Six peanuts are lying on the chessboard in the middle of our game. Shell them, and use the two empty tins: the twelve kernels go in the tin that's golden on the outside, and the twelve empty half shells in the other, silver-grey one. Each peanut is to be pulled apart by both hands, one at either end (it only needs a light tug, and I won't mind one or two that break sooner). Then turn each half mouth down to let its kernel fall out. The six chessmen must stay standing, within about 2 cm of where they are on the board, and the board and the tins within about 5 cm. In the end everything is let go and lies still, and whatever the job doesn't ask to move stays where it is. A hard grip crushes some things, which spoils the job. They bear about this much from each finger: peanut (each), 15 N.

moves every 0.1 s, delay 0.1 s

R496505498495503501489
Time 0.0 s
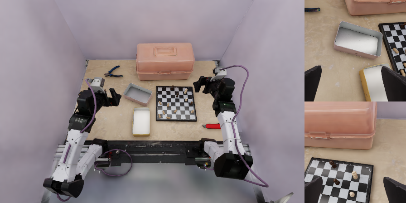C562 R577677378478529593597513519089 L450676355530536588595477478090

R492510495489506502489
R483521490477513505482
R477526487468519507489
R474531483458527508482
R475539477451534508488
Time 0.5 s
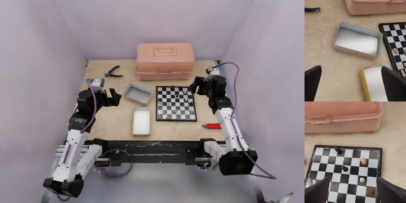C562 R567685375482553583598521507065 L450676355530536588595477478090

R477552471446539508481
R478560465443541507488
R479566461444540507482
R477564462446538506489
R478557466455533505493
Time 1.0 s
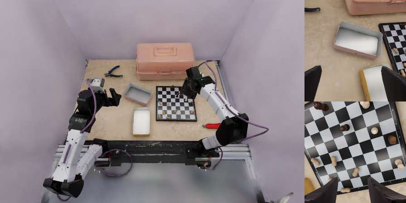C562 R555712366502597525586511451036 L450676355530536588595477478090

R477549471463528506500
R482534478477519505500
R487523486487512504500
R491512491494507502500
R494510492496504501500
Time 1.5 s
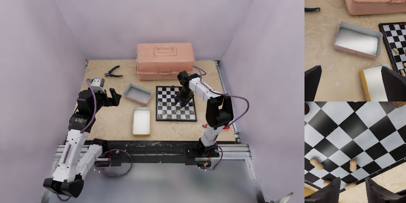C562 R550725361501600501575500434036 L450676355530536588595477478090

R496508494496502501500
R497505494497501500500
R497504494497501500500
R498503494497501500500
R498502493497501500500
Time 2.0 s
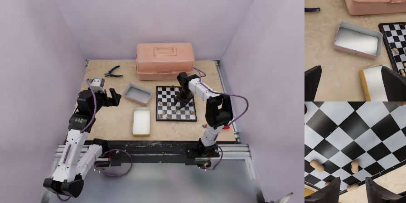C562 R550726361500600501574501433036 L450676355530536588595477478090

R499502493497500499500
R499502493497500499500
R499502494497500499500
R500501496
R501501497
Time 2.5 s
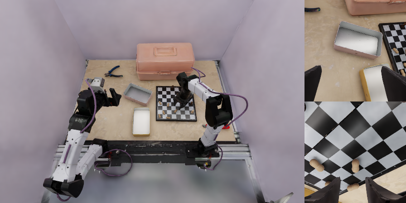C562 R549727361500600500574500433036 L450676355530536588595477478090

R501499497
R501499498
hold
hold
hold
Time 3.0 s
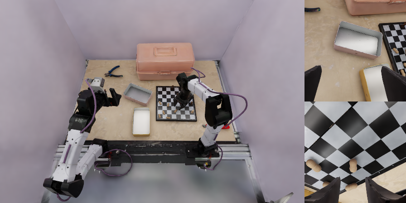C562 R549727360500600498574498433036 L450676355530536588595477478090

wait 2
R499501502
R499504503
R498509504501501500500
R498515505501502500500
R498520505
R498523504
R498522505
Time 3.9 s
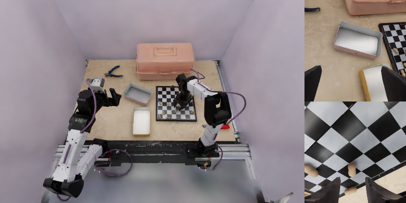C562 R549731359501600496573496432036 L450676355530536588595477478090

R497520506
R497515506503500501500
R498511505503500501500
R499507503503500501500
R499505502
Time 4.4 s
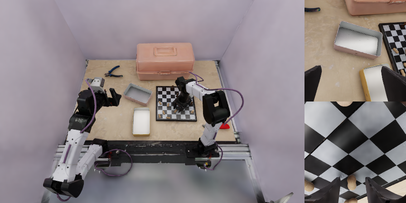C562 R549736359501600496573496432036 L450676355530536588595477478090

R499503502502500501495
R499501504503500501495
R499500504503500501494
R499500504503500501494
R499500504502500501494
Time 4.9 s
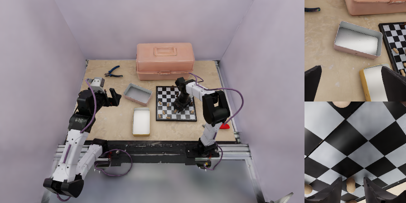C562 R550737359501600496573496432028 L450676355530536588595477478090

R499500503502500501494
R500499503502500501494
R500499502501500500494
R501499501501500500494
R501499500501500500494
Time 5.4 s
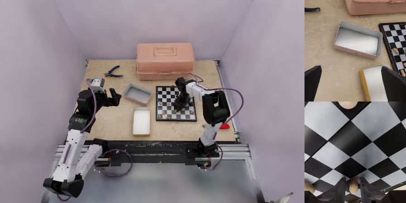C562 R549737360500600497573498431018 L450676355530536588595477478090

R502499500500500499494
R502499499500500499494
R502499499500500499495
R502499500500500499495
R502499500500500499495
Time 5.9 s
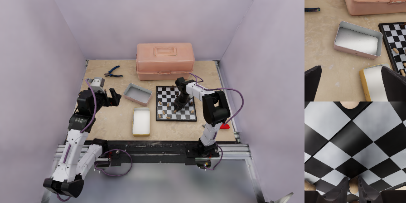C562 R549737360499600498573499431014 L450676355530536588595477478090

R502499501501500499507
hold
hold
hold
R501492500 L506505499499498494500
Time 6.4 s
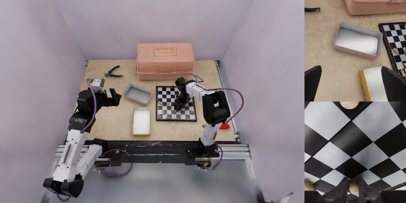C562 R549737360500600498573499431014 L450676355530536588595477478090

R501485500 L511509497499495489500
R500470500 L524520494498489476500
R498456500 L533525493498483464500
R488444503502501505500 L540526492499476452500
R479439502505501509500 L542524496499469443500
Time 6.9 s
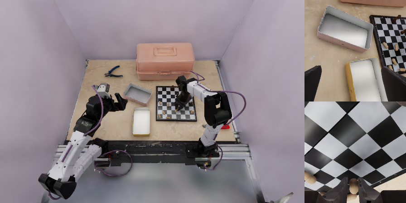C562 R549728360501600500573500431014 L462690350534538586588455485090

R458446496509503516500 L542523500498463437460
R439454492512503524500 L540524503497459433460
R418469492516504532500 L533521507498458434470
R407484495518506538500 L528518509499459435500
R403495500520507540500 L517504512503464443500
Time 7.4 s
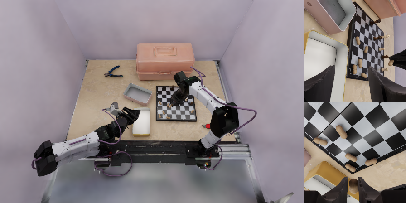C562 R533714356481597517569526432014 L483713343526533591552416516048

R399495509522508542500 L510491512506470450500
R407488516522508540500 L502476512507478460500
R416480520522507539500 L498471510507485470500
R438475522518506531500 L495478507505490481500
R456475520513504524500 L494487504504493490500
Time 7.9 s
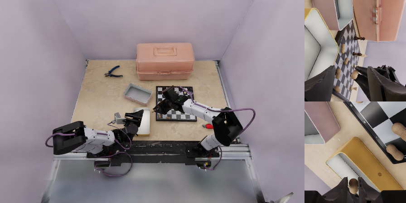C562 R506719353451579536550559437014 L487714346514523596512403521048

R472478518509503516500 L494493503502495495500
R481485513506501511500 L494497502502496497500
R486492507503500507500 L495499501501497498500
R488496504502499505500 L495499501501497499500
R489497503502499504500 L495500500
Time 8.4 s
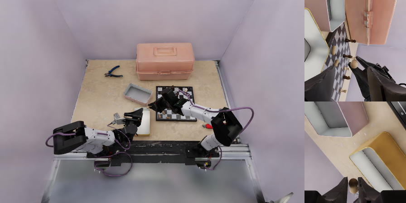C562 R501714357445571543541568439014 L487712347512520597507402519048

R489497503502498504500 L497500500
R490498502501498503500 L498501500
R493500501
R495499500
R496497499
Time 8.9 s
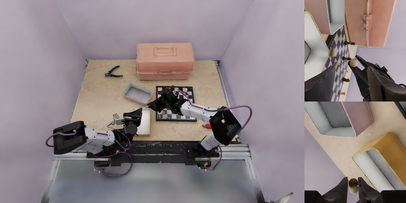C562 R500715358443570544540570440014 L486712347511520597507402519048

R497496500
R498497500
R499497500
R499498500
R499498501
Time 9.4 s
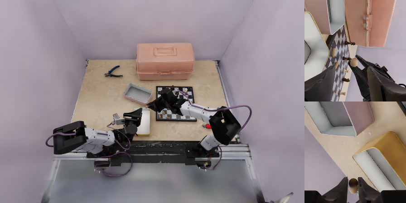C562 R499714357443569543540570440014 L486712347511520597507402519048

R499498501
R500498501
R500498501
R500498501
R500498501
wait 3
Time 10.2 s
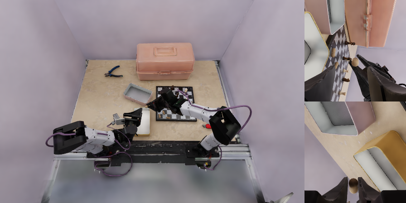C562 R499714358442569543539570441014 L486712347511520597507402519048

hold
R499500498 L501500499
R497500496500499500500 L501500498
R494500491500498500500 L502500498
R490500487500496500500 L503499497
R489500484500495500500 L503498498
R489500484500495500500 L502498499
R491500487500496500500 L501497500500499499484
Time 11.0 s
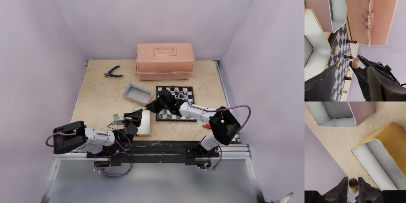C562 R496714353440569541542570443014 L486713346512521597508402520048

R493500490500497500500 L501497500501499499484
R496500494 L501496500501499499488
R498500496 L501495501
R499500498 L501495501
R499500498 L501495501
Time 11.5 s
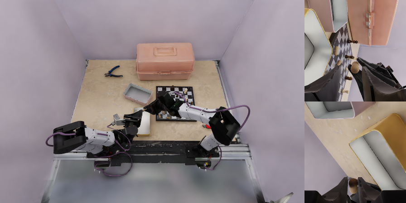C562 R494714351439569539543570444014 L486713345511521597508402520032

L502496501
R499500498 L502496501
L502497501
L502498501
hold
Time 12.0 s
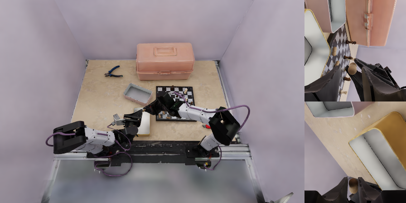C562 R494714351439569539544570444014 L486712346511520597507402519032

hold
hold
hold
hold
hold
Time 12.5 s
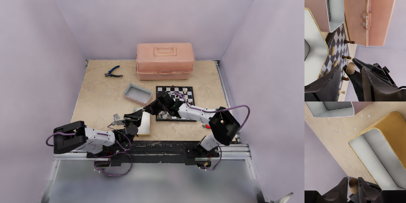C562 R494714351439569539544570444014 L487712346511520597507402519032

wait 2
L500501499500500500495
L500501499500500500495
L500500499500500500494
L500500500500500500494
L500500500500500500494
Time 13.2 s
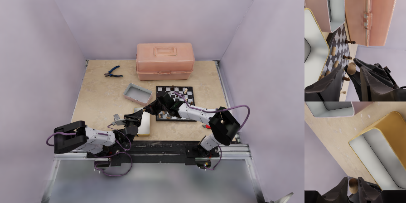C562 R494714351439569539544570444014 L487712346511520597507402519025

L500500500500500500494
L500500500500500500494
L500500500500500500494
L500500500500500500494
L499500500500500500494
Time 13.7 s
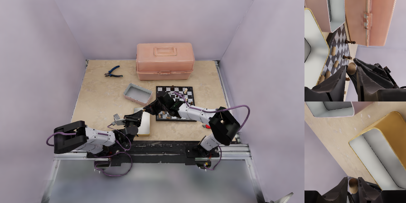C562 R494714351439569539544570444014 L487712346511520597507402519015

L500500500500500500495
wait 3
R502500502 L499500499500500500507
R504500504500501500500 L499499499
R508500510500503500500 L497499497
R513500515500505500500 L496499496
R517500520500507500500 L496499496
R521501525501509499500 L495499495
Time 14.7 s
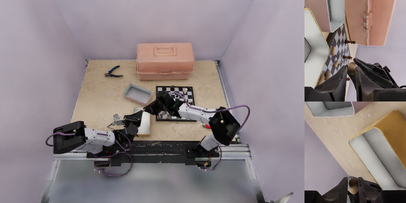C562 R494714351438569538543570443014 L486711345511519597507402519013

R524501528501510499500 L496501496499501502500
R523501526501510499500 L494503497499502505500
R522501524501509499500 L494507497498511516500
R521501523501509499500 L495510496497520526500
R518501519501507499500 L495517494496534542500
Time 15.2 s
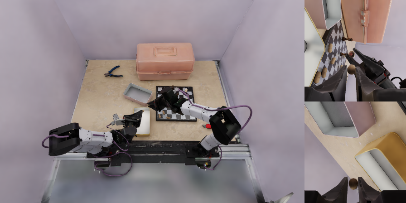C562 R501714360443569545537570439014 L485707345518520596513402517013

R515501516501506499500 L496527491494545555500
R511501512501505499500 L500540485493555567500
R508501509501504499500 L506545479491562573500
R507501507501503499500 L510544475489563570500
R507501507501503499500 L507544472489562565500
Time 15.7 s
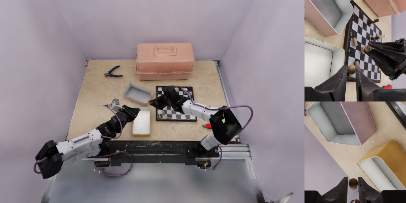C562 R503714362444569546535570438014 L483710348539543582571430503013

R507501507501503499500 L502541473490552552500
R507501507501503499500 L497535476492542540500
R506501507 L496522482496528524500
R504500504 L497512488498517513500
R502500502 L498499493499510506500
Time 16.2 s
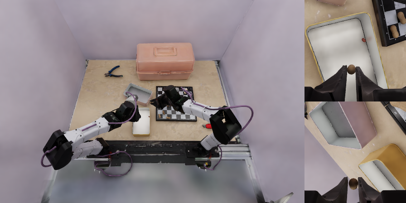C562 R504714364446569548534570437014 L484722342542571557591469472013

L500489496500507502500
L501481498500505501500
L501476500500504500500
R498500498 L499478512500502501500
R497500496 L497482524500500502500
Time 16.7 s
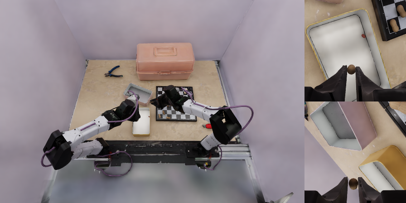C562 R505714364446569548534570438014 L484717342542572555590471469013

R487500484 L494490544499498504500
R477500472 L493499558498497506500
R464500456505495498500 L493502570498496507500
R456500446509491496500 L495500577499496506500
R457502447521483490500 L497500578500497505500
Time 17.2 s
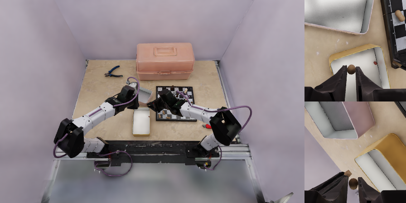C562 R495714353445569547540571442014 L481716366530576557595478480013

R460503452532476486500 L496503576501497505500
R470507465543468480500 L496512561500499505500
R477510476551462476500 L496519549500499504500
R488515490556458473500 L497524529500501503500
R494518498559454471500 L498525517
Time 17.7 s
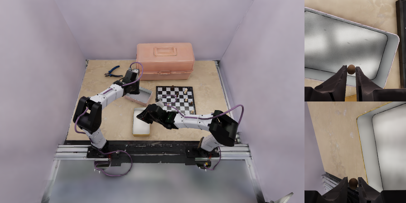C562 R483715337436557552566575499014 L479722389522580557598483486013

R497518500560453470500 L500522510503502500500
R496515500559451471500 L500523507504502499500
R494513498552454475500 L499524504
R493514495546458477500 L498522502
R494514495533469484500 L498514503
